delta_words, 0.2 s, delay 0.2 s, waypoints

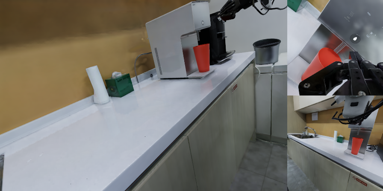R 378 -38 804, -70 33 63, 38 -58 72, 0. Camera 241, -8 30 95, 97 25 0

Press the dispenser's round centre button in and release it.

R left 1 down 7 near 1 tipright 1 open 1
